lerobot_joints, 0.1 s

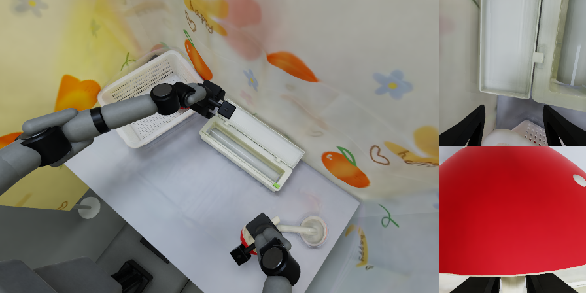R joints -69 66 -83 -90 -54 -35 -34, 409 -328 107, 21 -5 -98, 30 95 1, 21. L joints -53 7 -44 -59 -22 27 -58, 644 21 146, 33 -26 -91, -94 -4 -33, 54. Camera 347 -201 897, 24 17 -96, 58 -82 0
{"right_j1.pos": -68.5, "right_j2.pos": 66.4, "right_j3.pos": -83.0, "right_j4.pos": -90.4, "right_j5.pos": -54.0, "right_j6.pos": -35.4, "right_j7.pos": -33.8, "right_grip.pos": 23, "left_j1.pos": -53.5, "left_j2.pos": 7.3, "left_j3.pos": -44.1, "left_j4.pos": -59.4, "left_j5.pos": -21.5, "left_j6.pos": 26.9, "left_j7.pos": -57.7, "left_grip.pos": 60}

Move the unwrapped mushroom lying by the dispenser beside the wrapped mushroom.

{"right_j1.pos": -66.9, "right_j2.pos": 68.6, "right_j3.pos": -82.9, "right_j4.pos": -88.0, "right_j5.pos": -51.1, "right_j6.pos": -32.8, "right_j7.pos": -34.5, "right_grip.pos": 0, "left_j1.pos": -53.5, "left_j2.pos": 7.3, "left_j3.pos": -44.1, "left_j4.pos": -59.4, "left_j5.pos": -21.5, "left_j6.pos": 26.9, "left_j7.pos": -57.7, "left_grip.pos": 61}
